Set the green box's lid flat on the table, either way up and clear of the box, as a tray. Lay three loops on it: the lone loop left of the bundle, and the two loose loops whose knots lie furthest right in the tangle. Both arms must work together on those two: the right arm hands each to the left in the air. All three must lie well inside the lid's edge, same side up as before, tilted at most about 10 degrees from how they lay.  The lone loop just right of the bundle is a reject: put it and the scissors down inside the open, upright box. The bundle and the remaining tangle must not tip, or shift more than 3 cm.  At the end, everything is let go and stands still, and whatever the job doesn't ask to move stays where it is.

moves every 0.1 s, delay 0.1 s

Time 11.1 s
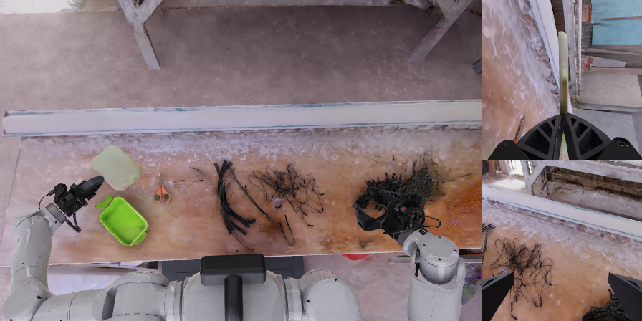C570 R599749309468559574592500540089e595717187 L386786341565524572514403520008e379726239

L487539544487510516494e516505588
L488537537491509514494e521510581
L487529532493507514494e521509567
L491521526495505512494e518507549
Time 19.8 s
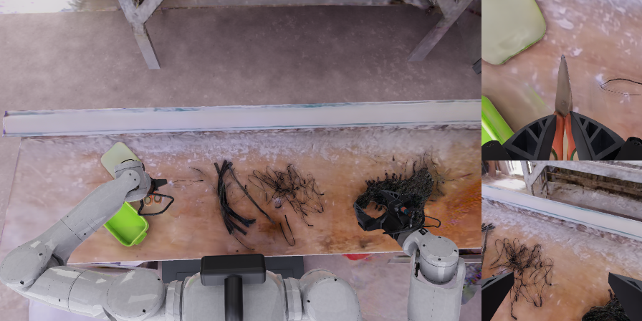C570 R599749309468559574592500540089e595717187 L422796328496598517596499529022e378713256

L449504442498466500490
L450508441498467500490
L462527455498476501490
L473544468498484501490
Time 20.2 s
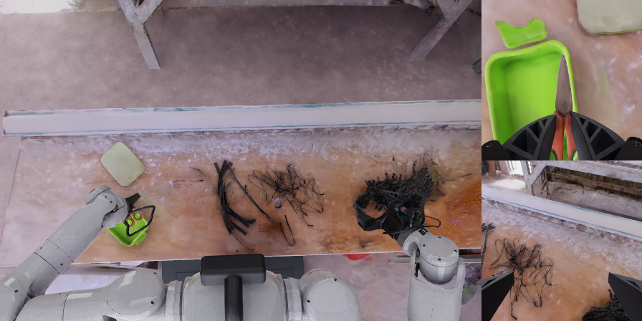C570 R599749309468559574592500540089e595717187 L404797309489598515573498569022e375702237

L489547481498492500490
L496540490498498500490
L502527496
L501518497
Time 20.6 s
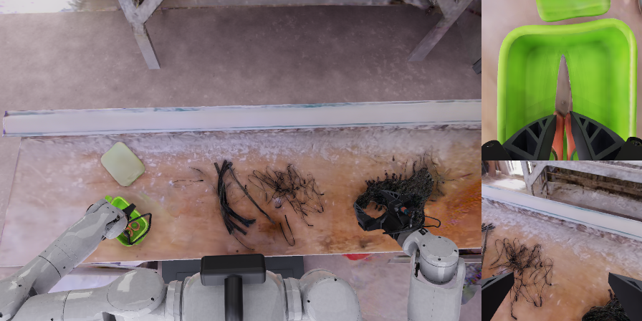C570 R599749309468559574592500540089e595717187 L399812303487598512565499576022e375702238

L501509498499500500514
L500505498499500500510
L499502498499500500507
L499502498
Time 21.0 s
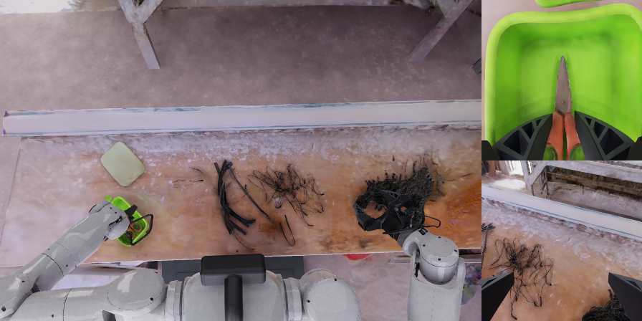C570 R599749309468559574592500540089e595717187 L399815303487598512565499576031e375704239

L500502498
L500501498
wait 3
L500489500
L500478500
L516465509502504500500
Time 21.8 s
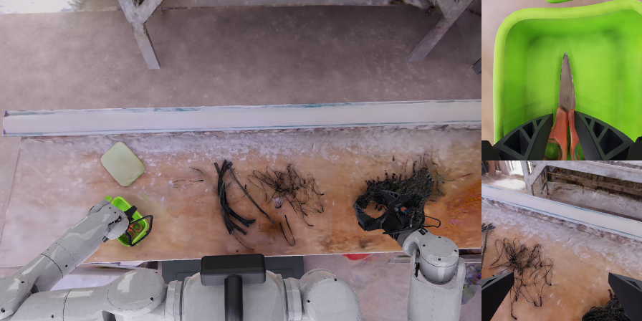C570 R599749309468559574592500540089e595717187 L399814301487599510565501576030e375704239

L532458513502508500500
L553471520502513499500
L564487524502516499500
L572496523501517499500
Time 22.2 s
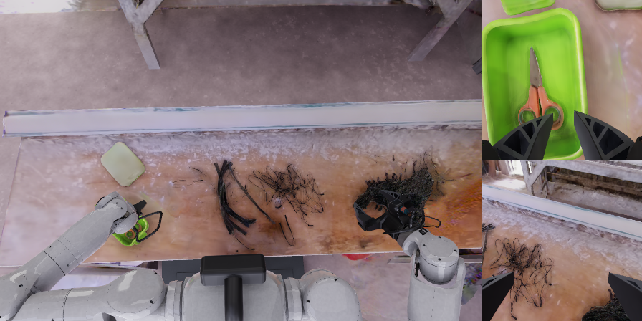C570 R599749309468559574592500540089e595717187 L413802306488599511574501567030e376705242

L572497523501517499500
L574498523502518498494
L573498523502517498494e527543553
L572498522501517499495e535540554
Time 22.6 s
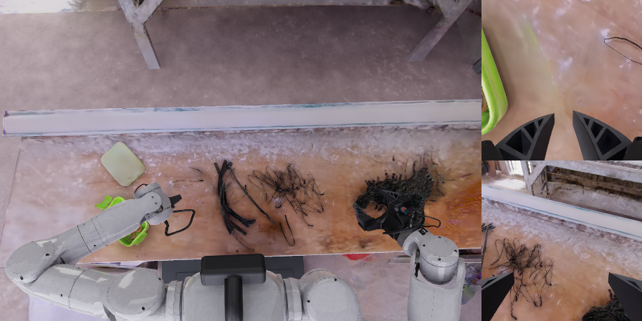C570 R599749309468559574592500540089e595717187 L440801314491599515588501548027e382720263

L573500520500517498500
L572499521500517499500
L571497522501517499500
L572497522502517499500
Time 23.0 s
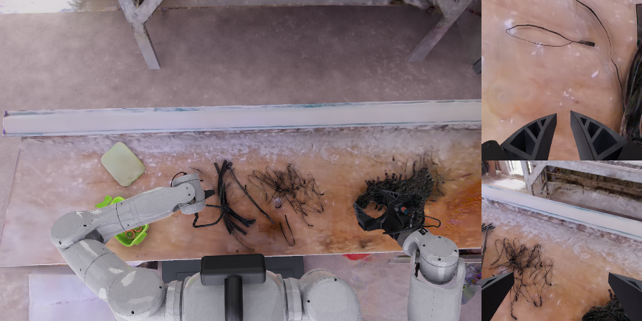C570 R599749309468559574592500540089e595717187 L467802322495599515596500527024e397732283

L571497522502517500500
L570498521501517500495e557493540
L569498521501516499495e558490534
L556506520501513500500
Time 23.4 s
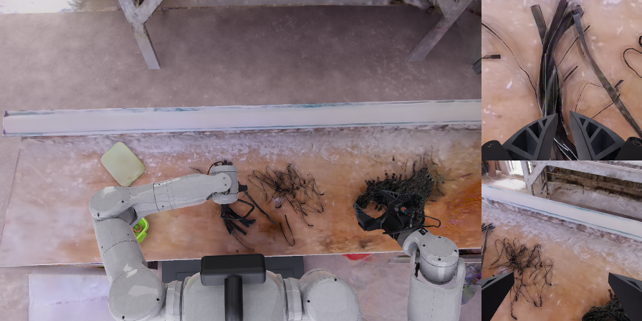C570 R599749309468559574592500540089e595717187 L495802330500599516600500503020e418733299

L545516516501510500500
L524520509501505500500
L510520502e511491506
L501512500e503489506
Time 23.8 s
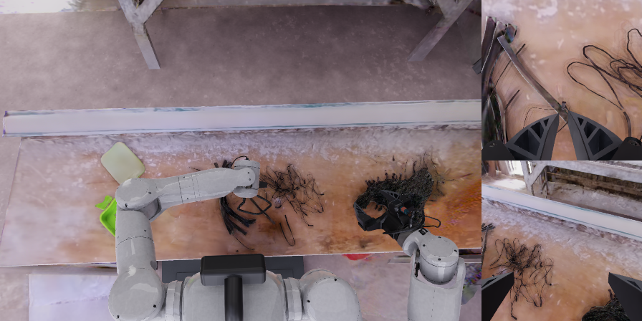C570 R599749309468559574592500540089e595717187 L509809334502599517600499492019e432733304

L498501505
L501497504
L501498502
L501498502
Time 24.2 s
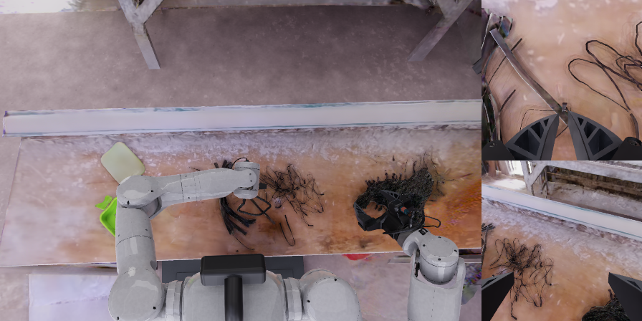C570 R599749309468559574592500540089e595717187 L509811335501599517600500492019e433731305

L501498502
L501499501
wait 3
L501504501500501500500
L502508502
L500511501499502500500
